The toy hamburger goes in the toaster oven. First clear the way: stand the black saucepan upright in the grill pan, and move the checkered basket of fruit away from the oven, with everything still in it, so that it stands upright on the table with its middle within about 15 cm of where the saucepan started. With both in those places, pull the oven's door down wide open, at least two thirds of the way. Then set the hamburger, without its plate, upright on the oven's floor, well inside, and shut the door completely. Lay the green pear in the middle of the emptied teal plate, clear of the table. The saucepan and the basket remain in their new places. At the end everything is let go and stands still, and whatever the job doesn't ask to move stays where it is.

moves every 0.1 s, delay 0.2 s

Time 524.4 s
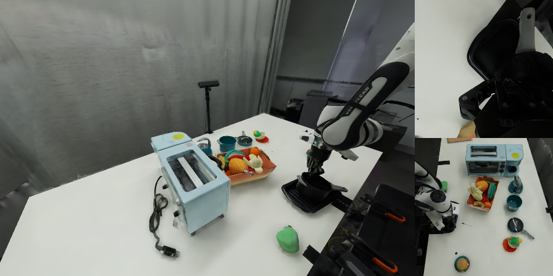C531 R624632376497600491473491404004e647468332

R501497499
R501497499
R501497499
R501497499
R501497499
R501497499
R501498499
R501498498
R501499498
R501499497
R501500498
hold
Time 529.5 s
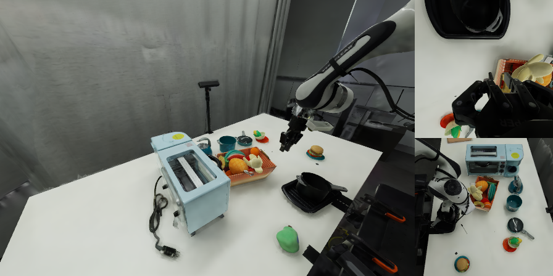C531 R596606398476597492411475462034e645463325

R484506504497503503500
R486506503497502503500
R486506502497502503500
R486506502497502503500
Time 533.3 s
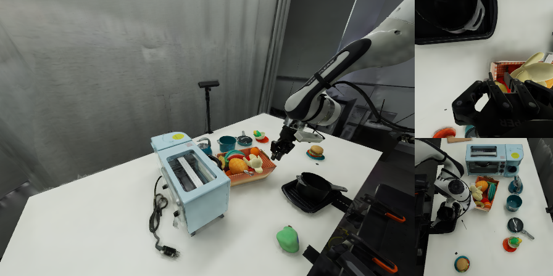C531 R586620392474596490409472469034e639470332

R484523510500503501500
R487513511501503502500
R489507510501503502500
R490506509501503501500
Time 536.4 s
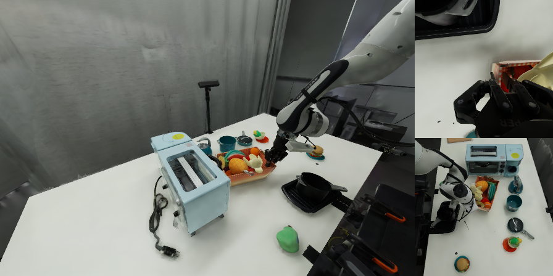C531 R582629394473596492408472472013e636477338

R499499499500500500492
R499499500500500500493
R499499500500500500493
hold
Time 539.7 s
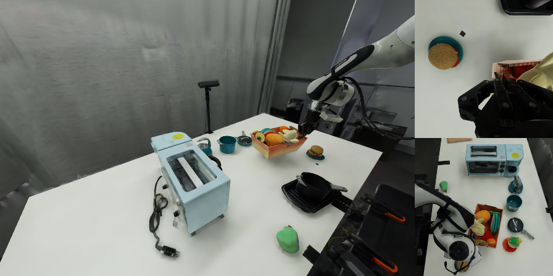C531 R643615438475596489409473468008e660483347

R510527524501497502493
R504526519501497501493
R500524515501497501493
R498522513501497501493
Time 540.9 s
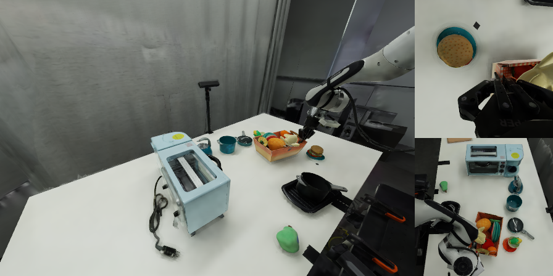C531 R648626442474596487410471467008e663494353

R498510512503498501493
R498510512503498501493
R498510511
R498508508
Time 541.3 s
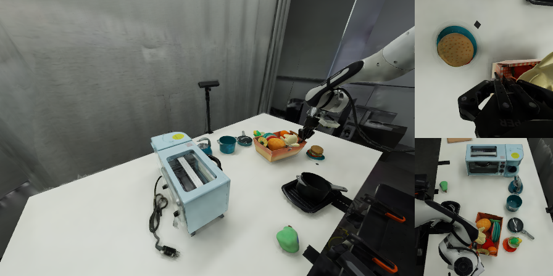C531 R648627443474596488410471466008e663495354

R497505505
R497503503
R497501501
hold
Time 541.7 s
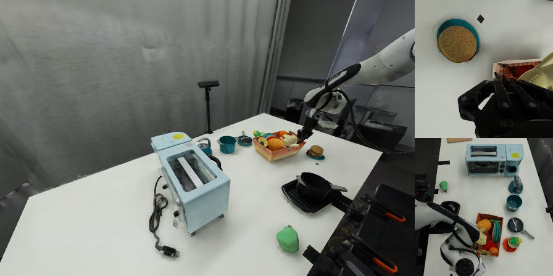C531 R648629446474596489411472464008e663497355

hold
hold
R501500498
R501500498
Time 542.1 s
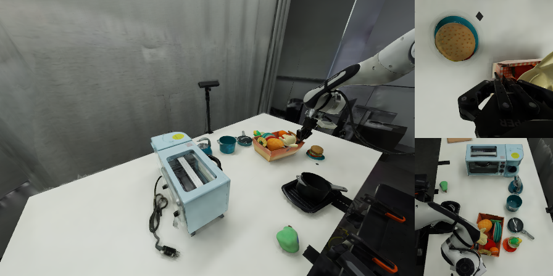C531 R647629446473596490411471465008e663498355

R501500498
R501500498
R501500498
R501500498
R501500498
R501500498
R501500498
R501500498
R501500498
R501500498499500500521
R501500498499500500521
R501500498499500500520
R500499498499500500512
R499499498
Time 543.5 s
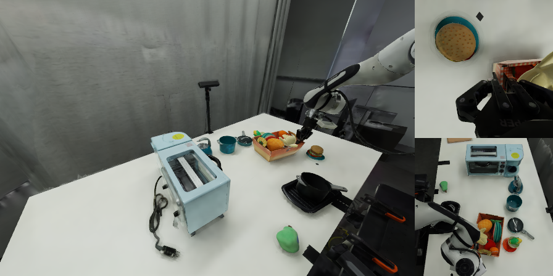C531 R647629446473596490411471465025e662498355

R499499498
R499499498
hold
hold
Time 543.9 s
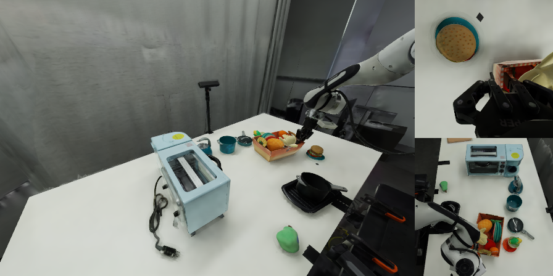C531 R647629446473596489411471465028e662498355

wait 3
R506476503
R513452506
R511431504
R506418500500500501500
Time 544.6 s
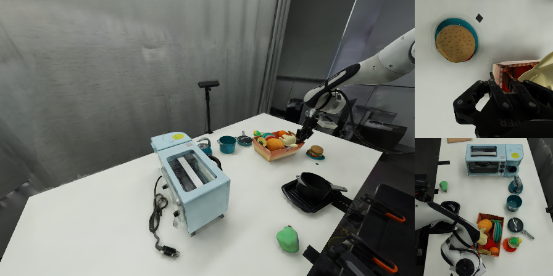C531 R648623446473596489411471465028e663494353

R490422490499500502496
R476432480498499503500
R464444473497499504493
R458451470497499505500
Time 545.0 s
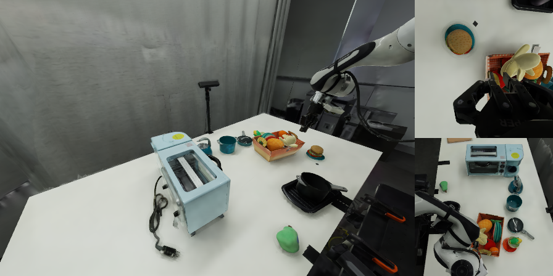C531 R647602447471595488412469464024e662484348

R456455470497499505495
R457456471498500505500
R459463473498500504495
R460471474499500504500
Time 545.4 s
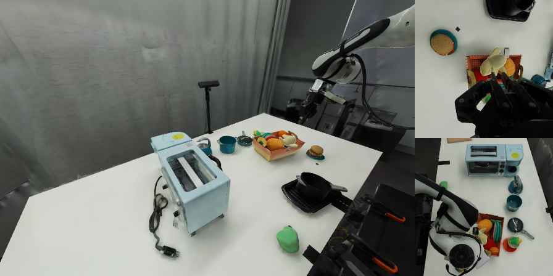C531 R633587439467593484415463463019e660475341

R461477475499500503500
R471485480
R471489481499501502500
R468491480499501503500
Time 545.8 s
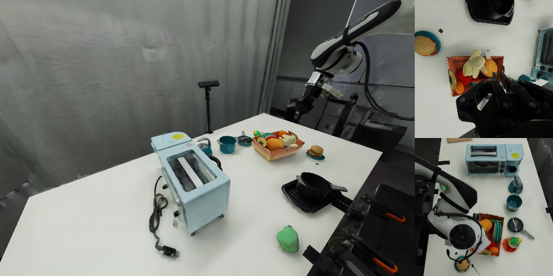C531 R621579432464592482416460462015e657469335

R463492479500501503500
R473494485
R471495486
R468496486502502502500
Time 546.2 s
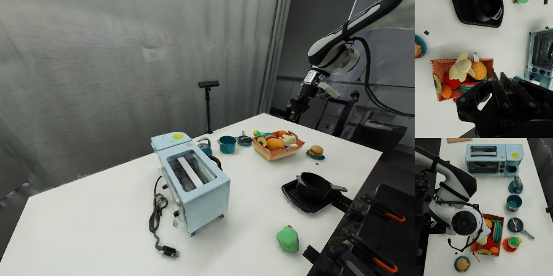C531 R611577425462590479418457463015e655466332

R463497484502502502500
R459499483501502503500
R458500482500501504500
R458501483500501505500
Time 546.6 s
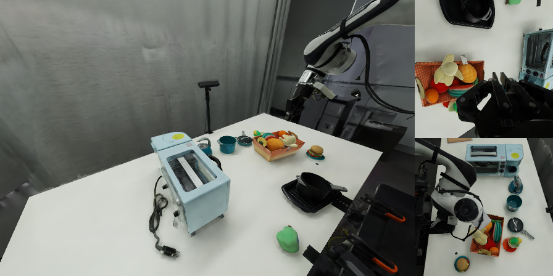C531 R601576419460589478419455463015e653464329

R459502484500501506500
R459503484500501507500
R459504484500500507500
R459505485500500507508
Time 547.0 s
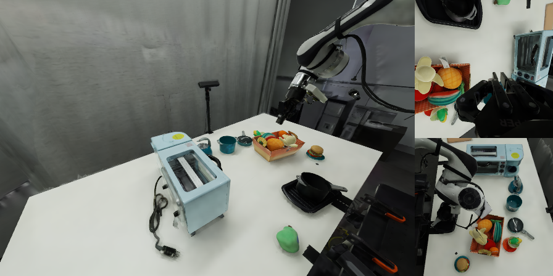C531 R587576412456586474422449463015e650464328

R458506485500500507508
R458508487500499507507
R458510487500499507500
R457512489500499508500
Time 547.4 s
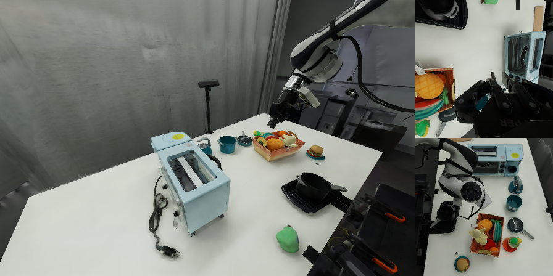C531 R575577404451582470426443465024e648464328

R456513489501499508500
R456514490501499508507
R456515490501499508507
R456514490500499508505
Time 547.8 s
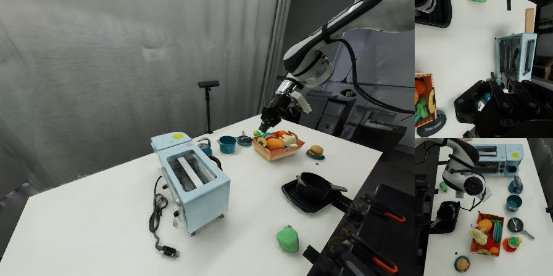C531 R562579397446578467431437465025e645465329

R456515490500499508500
R455515490501499507500
R455515492501499507500
R454514492501499507506
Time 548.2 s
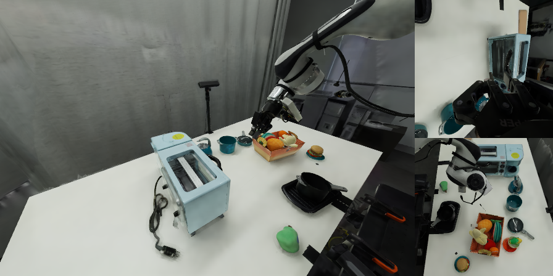C531 R550583389443573463435432466031e642468331

R453514493501500508506
R455513496501500508505
R464511502501500507500
R469509505501501506500
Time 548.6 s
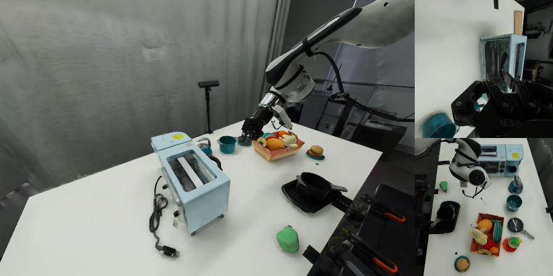C531 R538586381440570461439429466037e639470333

R472508508501501506500
R474507508502501506500
R475506508502501505500
R478506509502501505500
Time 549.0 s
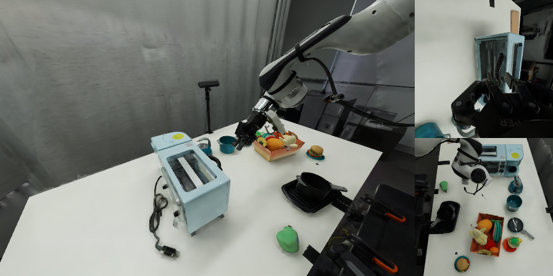C531 R531588378439567459441426467037e636473335

R480505510502501504500
R481504511502502504500
R482504511502502504500
R482504510502502504500
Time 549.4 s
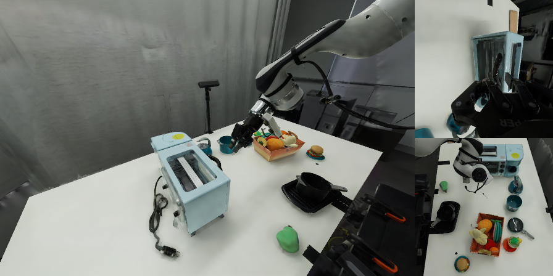C531 R528590377438566458443425467037e635475336

R483504511502502504500
R486504512502502504500
R488503513503502504500
R490502514503502503500
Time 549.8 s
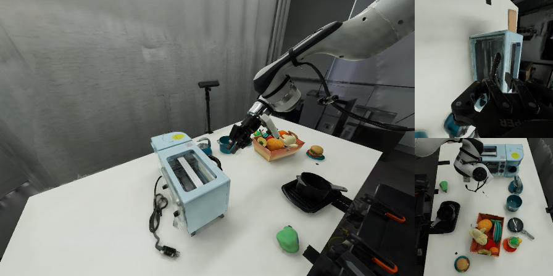C531 R525590375437565457443424468037e634476336

R491502514503502503500
R491501514503502503500
R491502514503502503500
R492502511502501503500
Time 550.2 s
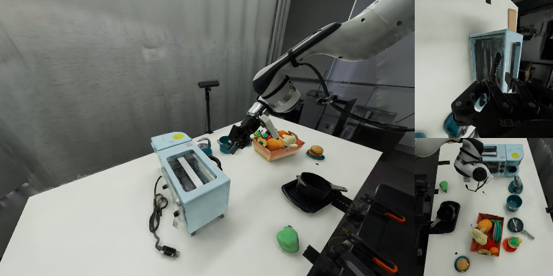C531 R525590376437565458443424467037e634477337

R495502507
R497501504
R499500502
hold
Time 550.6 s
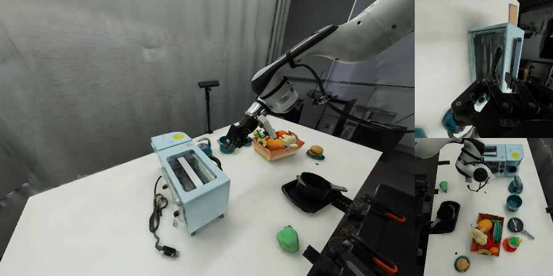C531 R523591379435564460445424466037e633478338

R501498500
R502498499
R502499499
R503499499
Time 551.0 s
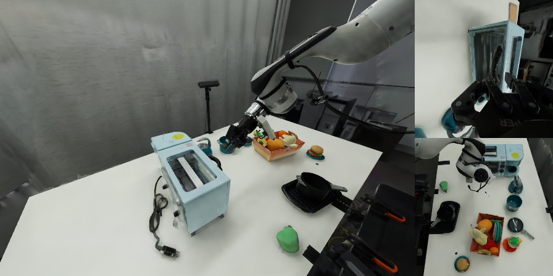C531 R522591379434564460445423466037e633479338

R503499499
R502500499
R502500498
R502500497
R502500497
R502500498
R502500498
R502500498
R502500498
R502499499
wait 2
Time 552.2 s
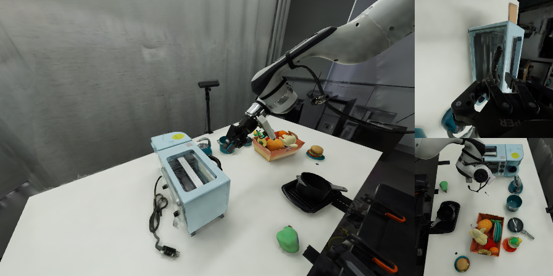C531 R523591379435564460445423467037e634479338

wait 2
R490508493
R480517487
R470526483500499499500
R464534483
R461538485
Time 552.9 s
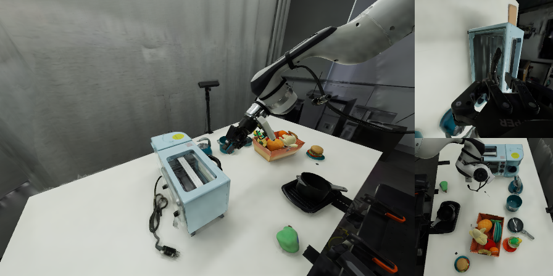C531 R519593374436565459445424466037e631480339

R469530494
R477520503
R485512509
R489507512
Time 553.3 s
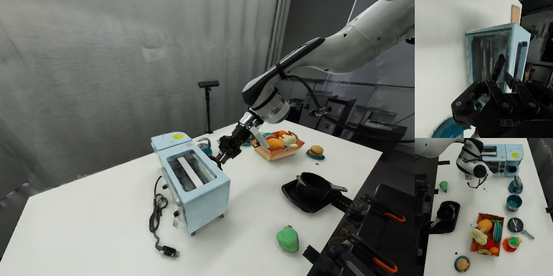C531 R513600369437565458445424465037e628483339

R490506511
R491507510
R492508507
R493507504
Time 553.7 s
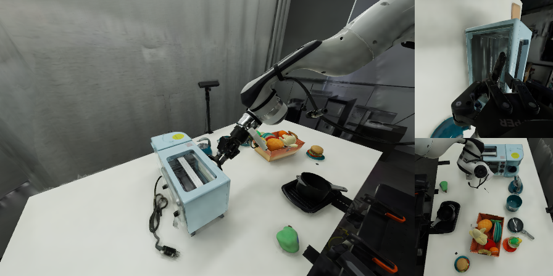C531 R512600371436565459445424465037e627485340

R495505501
R497502500500500500493
R499500500500500500493
R501498500500500499495
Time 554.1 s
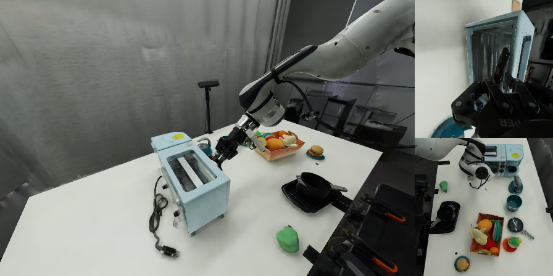C531 R511602372435564459446423466036e626487341

R502498500
R503499499
R503499499
R503499499
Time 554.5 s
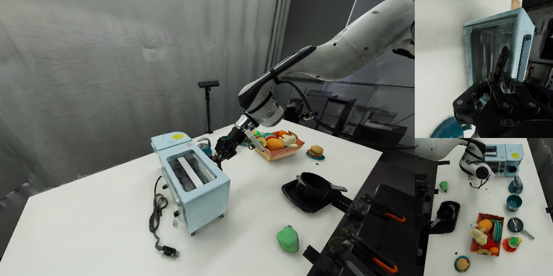C531 R510602372435564459446423466030e626488341

R503499499
R502498498
R502498498
R502498498500500500495
R503498499500500500495
R503499499
R503500498
R502500497
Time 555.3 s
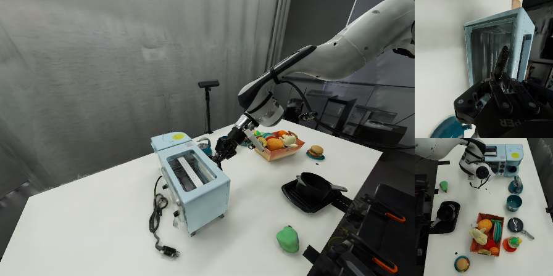C531 R510602372435564460445424466025e626487341

R502500497
R502500498
hold
hold
hold
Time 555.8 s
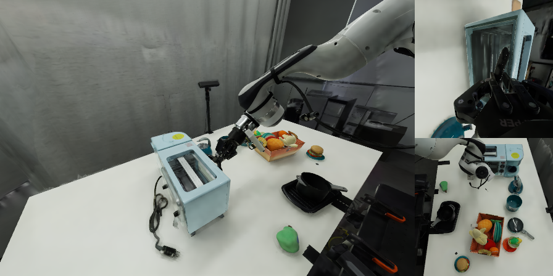C531 R511602371436565459445424466025e626487341

R505500504
R510502507499500502500
R518505512498500503500
R524508515498499505500
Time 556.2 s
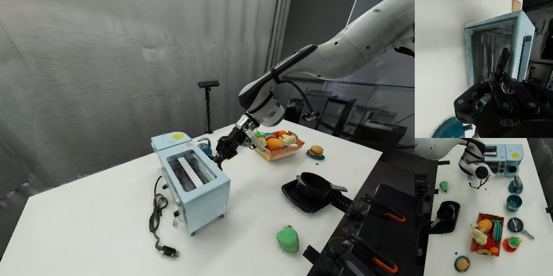C531 R512602373435565460444424467025e627487342

R529513518497499507500
R531518519497498508500
R529526519496498509500
R526531518496498510500
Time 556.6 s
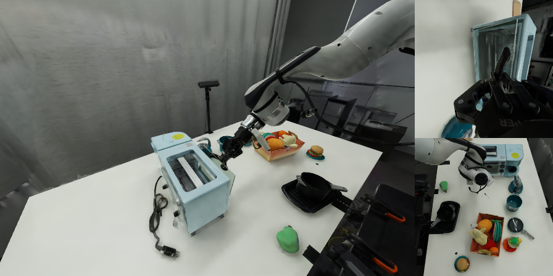C531 R521604377434563459446422469025e631488344

R520535516496499510500
R515537517496499511500
R508536516496499511500
R504535516497499511500
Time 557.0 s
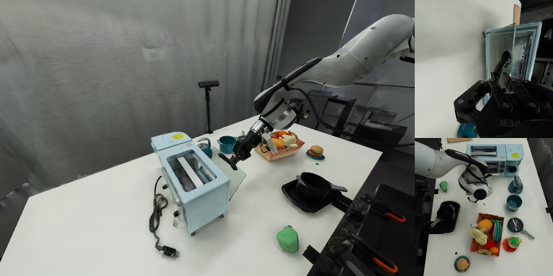C531 R533615382431557456450418472025e637495350

R500531515497499510500
R498528513498499509500
R497523512498498508500
R497520511499498508500
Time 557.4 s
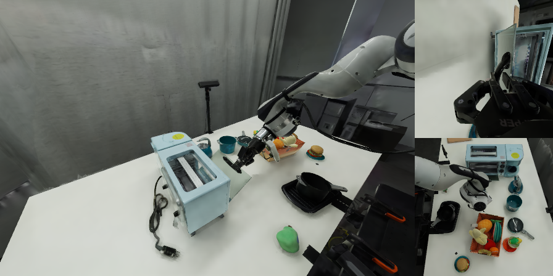C531 R537623385428553455454415475025e640502354

R508504517500498507514
R520491522500498506514
R530468523500498505532
R536450520501498504523
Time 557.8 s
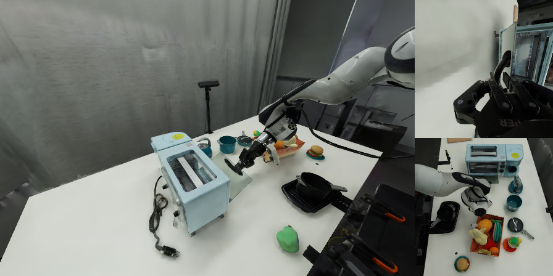C531 R540625388426549454457413477036e642505355

R536436512501497502540
R535427503502497500535
R528438495501497499535
R522451490501497498526
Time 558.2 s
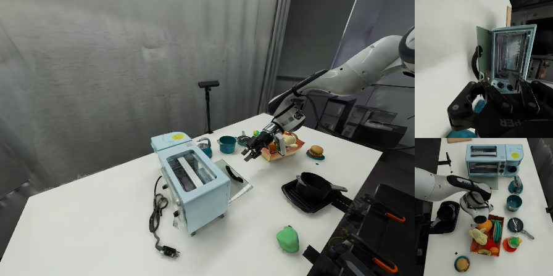C531 R550609396423546455461411477062e649497354

R513472489500497498518
R506488489499498499509
R502498491
R500502494
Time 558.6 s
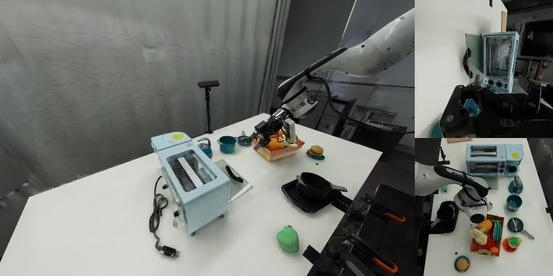C531 R555596395425548454459412475089e652486349

R500502497
hold
hold
hold
